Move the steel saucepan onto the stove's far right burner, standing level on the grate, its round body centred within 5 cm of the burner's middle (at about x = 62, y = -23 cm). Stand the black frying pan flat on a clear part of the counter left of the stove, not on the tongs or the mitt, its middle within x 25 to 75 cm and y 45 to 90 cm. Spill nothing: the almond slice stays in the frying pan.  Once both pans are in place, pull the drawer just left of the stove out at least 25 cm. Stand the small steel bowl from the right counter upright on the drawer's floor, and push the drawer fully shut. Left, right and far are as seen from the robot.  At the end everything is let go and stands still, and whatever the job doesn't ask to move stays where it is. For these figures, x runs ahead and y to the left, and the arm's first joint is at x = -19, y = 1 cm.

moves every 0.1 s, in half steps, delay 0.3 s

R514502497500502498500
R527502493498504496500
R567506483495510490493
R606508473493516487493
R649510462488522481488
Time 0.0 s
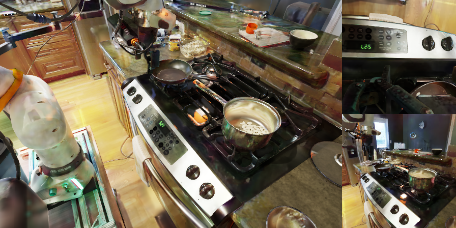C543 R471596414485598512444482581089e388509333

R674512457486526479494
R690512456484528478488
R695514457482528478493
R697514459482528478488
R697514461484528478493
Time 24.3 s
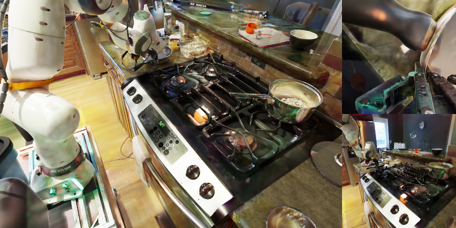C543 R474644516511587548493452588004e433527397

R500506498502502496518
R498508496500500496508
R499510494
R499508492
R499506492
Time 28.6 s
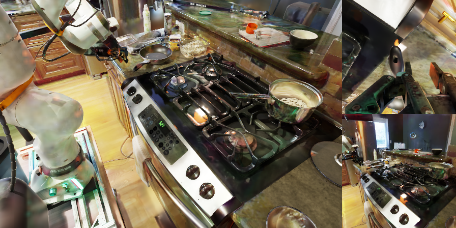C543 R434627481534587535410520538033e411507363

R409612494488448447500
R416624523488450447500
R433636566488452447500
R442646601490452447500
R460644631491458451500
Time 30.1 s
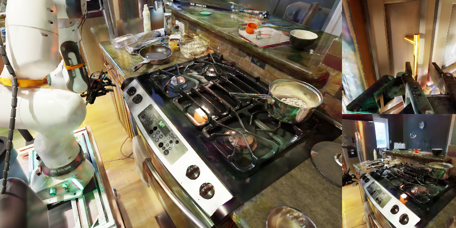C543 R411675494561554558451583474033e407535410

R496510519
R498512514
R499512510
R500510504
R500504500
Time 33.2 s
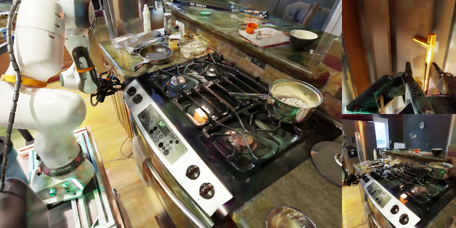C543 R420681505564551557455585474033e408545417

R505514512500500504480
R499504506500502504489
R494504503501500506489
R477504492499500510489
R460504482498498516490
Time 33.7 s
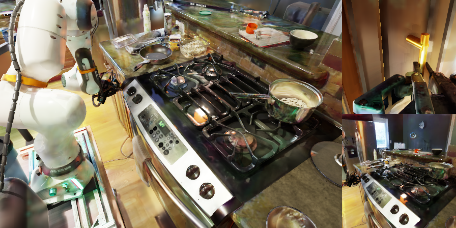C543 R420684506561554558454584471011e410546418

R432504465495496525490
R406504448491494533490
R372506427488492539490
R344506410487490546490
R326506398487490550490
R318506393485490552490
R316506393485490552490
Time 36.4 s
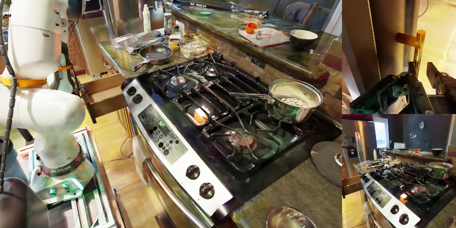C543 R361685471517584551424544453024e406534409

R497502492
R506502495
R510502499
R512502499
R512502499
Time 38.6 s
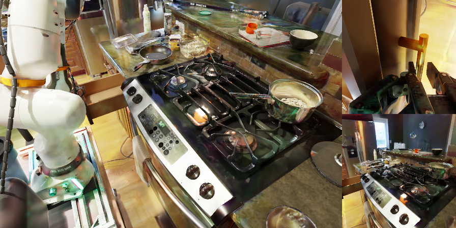C543 R359686469518584551423544454024e405534409

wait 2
R499494494500498502500
R499486490500498504500
R496468482505494512500
R495450474508492517500
R505428457508492517500
R514410440506492515500
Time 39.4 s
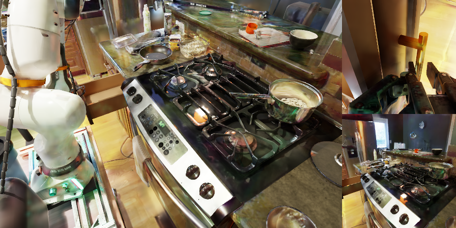C543 R358685469517584551423544453024e405533408

R530390422501492508500
R543372409498492504500
R584368421496504496500
R622368437495516490500
R658382469495530487500
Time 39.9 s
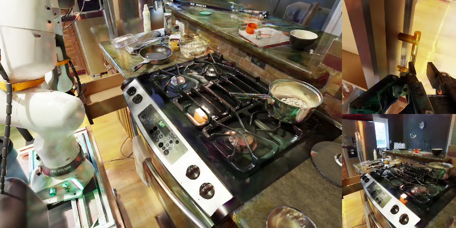C543 R358674461506585552424537447024e407523396

R676398493494538485500
R684414507492544485504
R682426513491546487500
R678434509489546489505
R677438503489546489500
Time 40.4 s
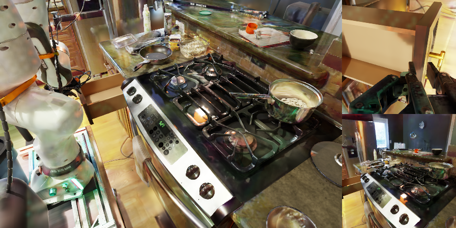C543 R381655453518587545419539456024e405509369

R678440489485548490500
R677442479483548492500
R673444463481548496500
R670446454480548500500
R667448442478548504500
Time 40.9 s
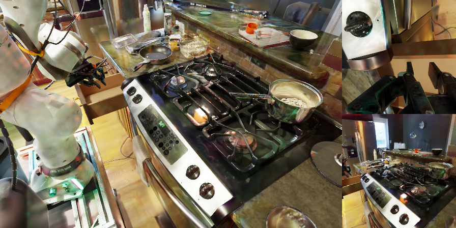C543 R414643455536589529412543478029e404506354

R662450434477548509500
R657452425475546513500
R652454417474546517500
R647458410474544519505
R643460404476542519505
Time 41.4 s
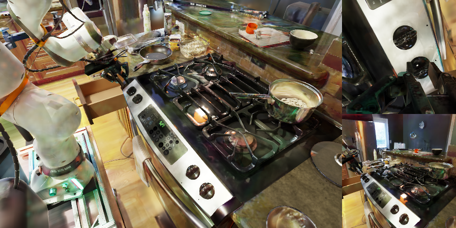C543 R446635444540591506408540501029e405506346

R640464399478540518505
R636466395482538518500
R633468391484536518500
R633472389486534516500
R633474387488530515500
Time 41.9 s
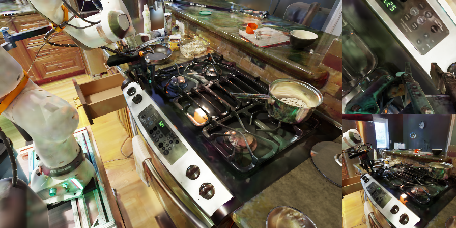C543 R473627425529594483408532521034e407506344

R633480387490528515500
R630484384492526515500
R630486382493526513500
R630488378495524513500
R630488376497522510500
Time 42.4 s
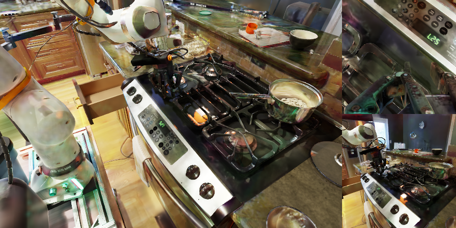C543 R497621402518595474411527537035e410506343

R627490372499520510505
R627492370501518510505
R624496366501516508505
R624500364502514504500
R622506360504512502500
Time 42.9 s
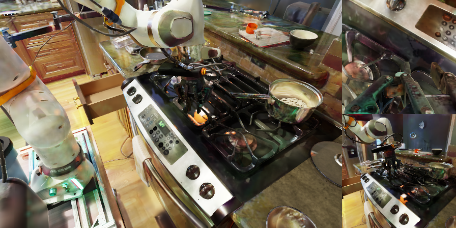C543 R519618377510596472415523548038e416506344

R617512357506510499500
R611516349508508495500
R606520344507506493500
R597524339507504491500
R591526335507502489500
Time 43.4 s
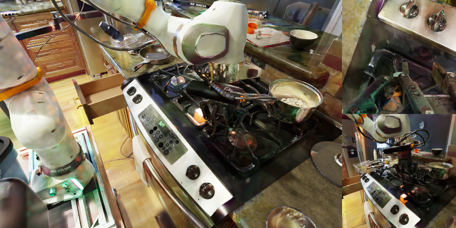C543 R537617350506597476419519556040e424507346

R583528338507500487500
R576530343507498487500
R566528366507498489500
R558526385505496489500
R549522416501498492500
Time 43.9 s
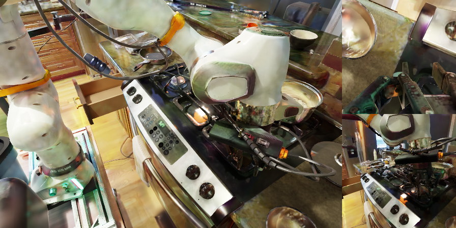C543 R550620320513598485422520559040e433509346

R544518441
R537514466
R531510485
R527510491
R523508493
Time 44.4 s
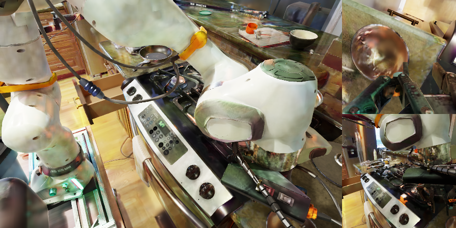C543 R555623302518598489422521559040e440512345

R521508494
R521508494
R519508494
R516508496
R510506497
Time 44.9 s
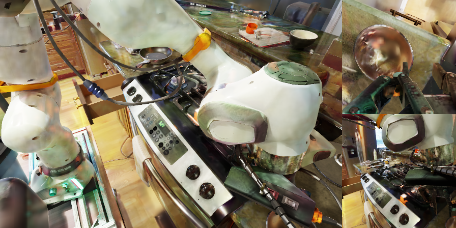C543 R557623301519598489422522559040e442513345

R504502500
hold
R496496500
R496494500
R494496503
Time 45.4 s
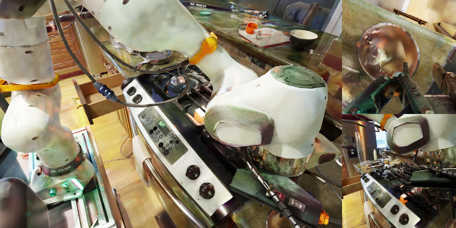C543 R559625300518597487422522559040e445514346

R494496505
R494496505
R494496505
R494496503
R494498503
R494500503
R492502503
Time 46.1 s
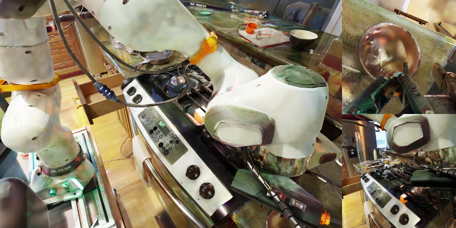C543 R560624300519597487422523559040e445514346

R492504503
R494504503
R496502500
hold
hold
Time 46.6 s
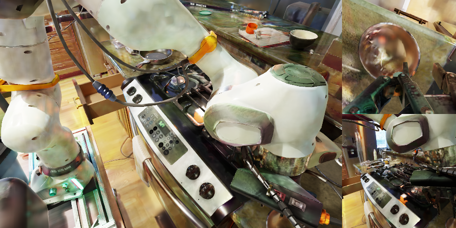C543 R559624300519597488422523559040e444514346

hold
R500510500
R500522502
R504552500
R512576497
R519588490
R524592483
R524574483
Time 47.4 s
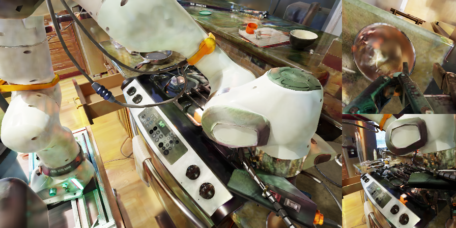C543 R558627301518598489422521559040e445514346

R525556485
R523534488498500498460
R523518489498500496460
R523508489498500496461
R523506489498500498471
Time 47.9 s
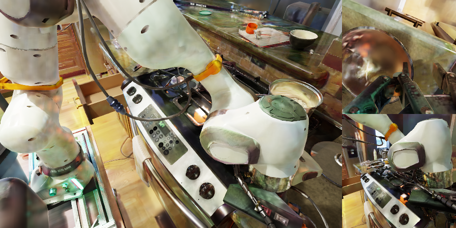C543 R558639301518598489422521559040e451518347

R521506492498500498482
R521508492498500498492
R519500492
R515494492
R510476495
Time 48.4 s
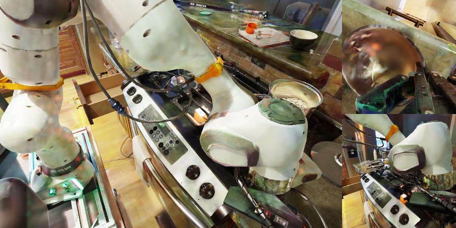C543 R559640301518598489422521558004e453518347

R506458495
R502448496
R496444496
R488454499
R484466500
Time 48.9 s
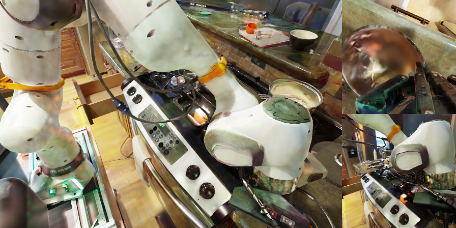C543 R562639300520597488422523558004e453519347

R482476500
R482484500
R482486500
R486486501
R490488503
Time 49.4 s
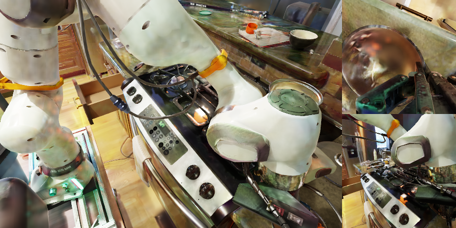C543 R563634300521597489422524558004e452518347

R494492505
R496498504
R496504502
R498506500
R498506500
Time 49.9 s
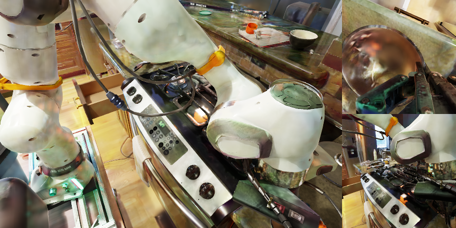C543 R562632299519597488422522558004e450517347

R498504500
hold
hold
hold
hold
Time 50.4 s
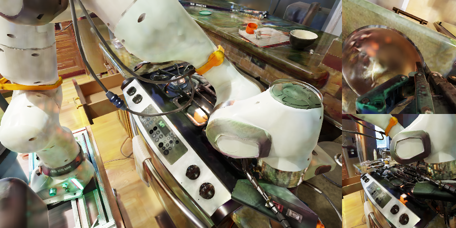C543 R561632300518598488422522558004e450517347

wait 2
R500488500500496498496
R496476502500494498496
R481448514500484498496
R467424526502476500496
R439418565502464500496
R412420600504454502496
R390436634504448502496
R378452654506446503496
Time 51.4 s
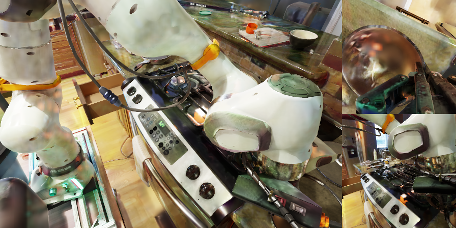C543 R560626301520597487419524553004e445514346

R373462662506446503496
R371466663504446502496
R372470656504448502496
R373470652502450502496
R375472648502452502496
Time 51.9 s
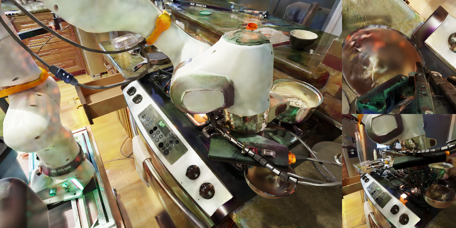C543 R545617324522597494407523529004e422507341

R377474644502454500496
R378476642502456500496
R378478640500458500496
R380480638500460500496
R382482635500462500496
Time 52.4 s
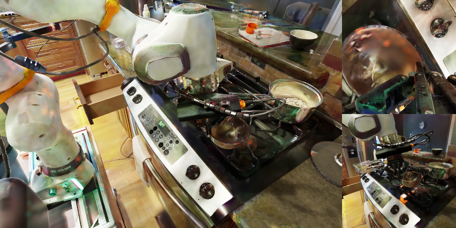C543 R524613355522597502403522501004e400507335

R384484637500466500496
R384486639500468502496
R384486641502470502496
R385486643502470504496
R385488643502470504496
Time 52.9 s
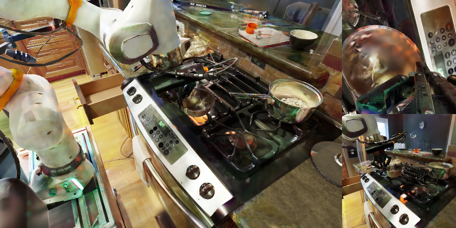C543 R503612382522597507406523476004e387511328

R387488643503470506496
R385492643501470506496
R385494643501470506496
R380500641501468506496
R378504642501466506496
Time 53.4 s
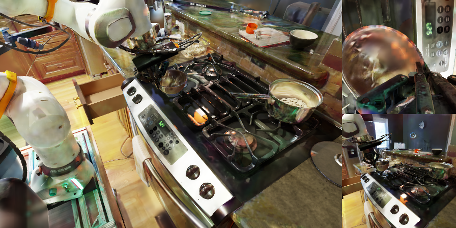C543 R483611409522597512414525456004e385513323

R376510640501462506496
R372516638501460506496
R363526625501456506496
R353536614499454506496
R344550587499450506496
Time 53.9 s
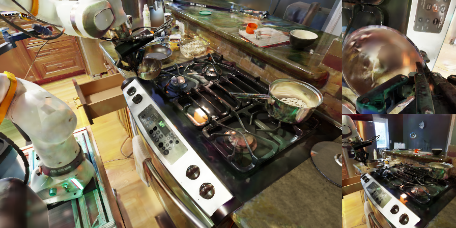C543 R459612431519597516426525437004e390512322

R338562566499448508496
R338574547499446508496
R341586533501446506496
R352596544501452506496
R359602559500456504496
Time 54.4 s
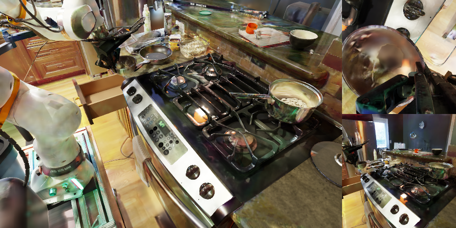C543 R431620447513597520448524418004e397509329

R379608593499466506496
R394614620497474506496
R419610645495486507496
R437606662495494509496
R452594656497500510496
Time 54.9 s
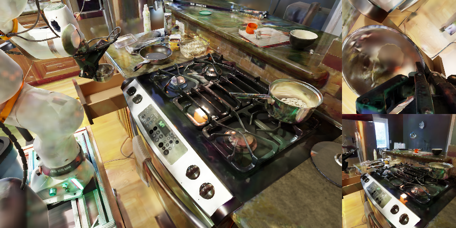C543 R405636453508597524474525407004e401507343

R461584645497504512496
R472566616497504510496
R481548590499504508496
R489530564499504506496
R493514543
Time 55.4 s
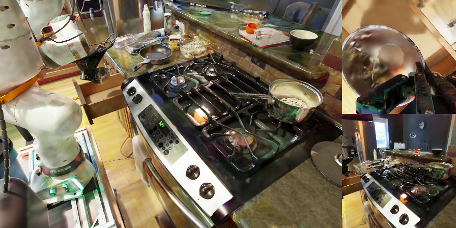C543 R394651473506597523479523405004e410510374

R497506530
R501502524
R500502520
R502502520
R502504518
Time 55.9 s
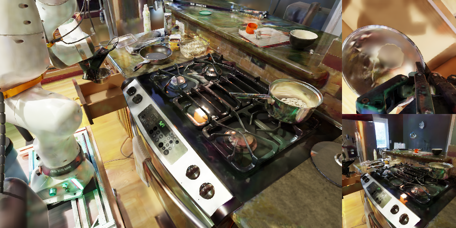C543 R392656480503597522478522405004e414515385

R503504512
R503506506
hold
hold
hold
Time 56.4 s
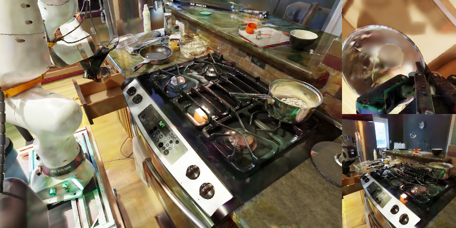C543 R392656483503597523477523405004e415516386

R500496496
R500496498
R502496498
R502496498
R502496498
R502496498
R502496498
R502508498
R502520498
R502554498
R498586498
R494614501
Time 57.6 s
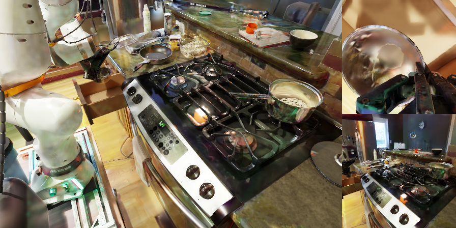C543 R392656483503598522476522405004e415517388

R487630505
R485628512501498506496
R483620514503498506496
R484600516503498506496
R483584514503498506496
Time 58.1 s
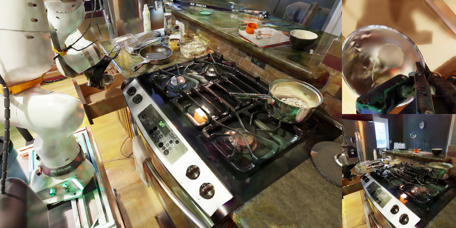C543 R394669481506598521477522405004e414521395

R485562514503498506496
R487546511503498506496
R489532509503498506496
R488524505503498506496
R488520503503496506496
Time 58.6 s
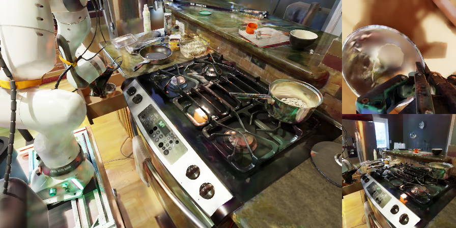C543 R394684481506598521476522405004e411530406

R488520501501496506496
R488518501501496508526
R488516501501498508526
R488516499501498508525
R490518497501498506515
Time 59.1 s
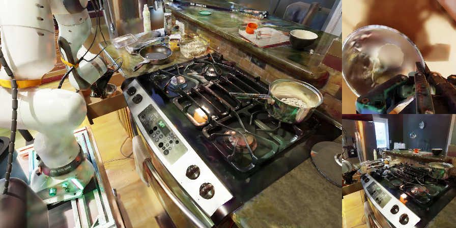C543 R394686482507597522476523406004e410532408

R492518497501498506506
R496514496
R498508500
hold
hold
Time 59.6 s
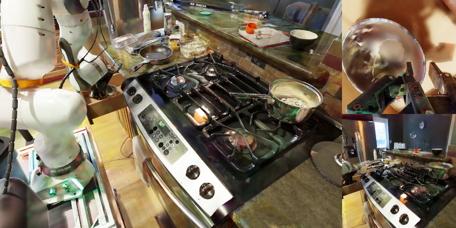C543 R392687482504597522477523405030e410533408

R502496502
R502496500
hold
hold
hold
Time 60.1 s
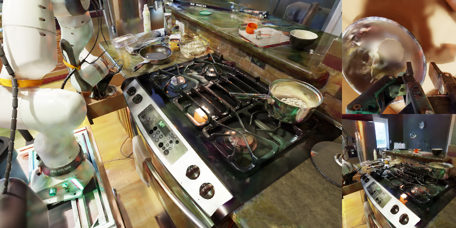C543 R392688483503597523477523405030e410534409

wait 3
R499486494
R499474492
R498440482
R497410470
R496376444502502498494
R500354422506504495494
R485350395507504493487
R471354376510506495493
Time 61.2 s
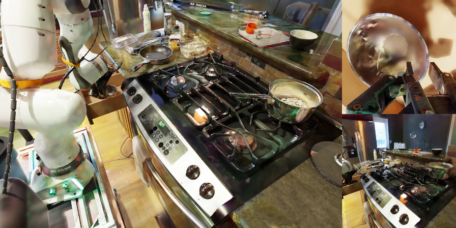C543 R391682484501597525475524406030e412530405

R436394368510504499487
R407432367512502501493
R387472381513498505487
R410494415509498505494
R411510435509498507495
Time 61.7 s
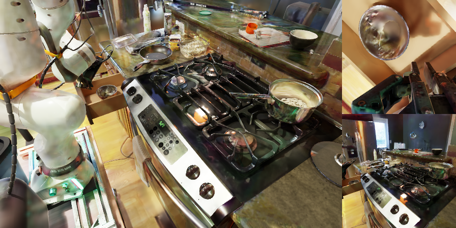C543 R384659471501595532474531409012e410515384

R440510462507500505500
R440532480507506505500
R446538502507510505500
R429570516511518505490
R428606542513528505497
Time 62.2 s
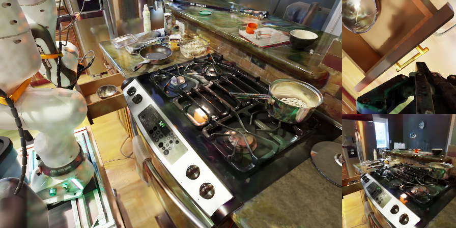C543 R368658454497593538475536410003e405512378

R426638560515536504497
R431646568513536505500
R437646567511534505500
R450618556507526505500
R459588545504520504500
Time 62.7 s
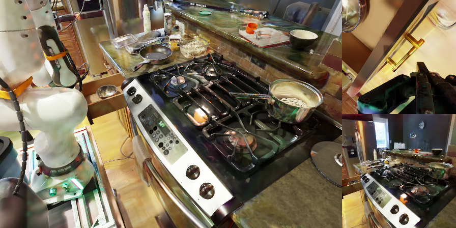C543 R360670456501589545462542417000e400518389

R474552535504514502500
R487524530506508499500
R503508528506508497500
R515500529506510495500
R534500535505514491500
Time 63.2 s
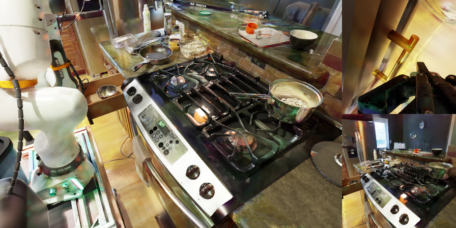C543 R354688463505588546449542425000e396532406

R551502541505516489500
R570502549505522487500
R591502561504526483500
R617502576506532481500
R632502584506532477500
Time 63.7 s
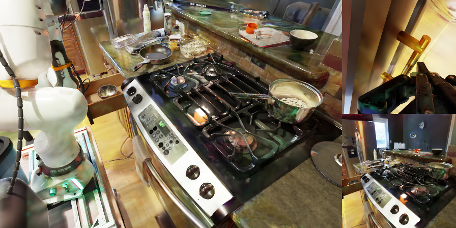C543 R358688468509587548445545429000e396533407

R644502591505534475500
R649502593505534473500
R646500591505536473500
R644500589503534474500
R638500584503534474500
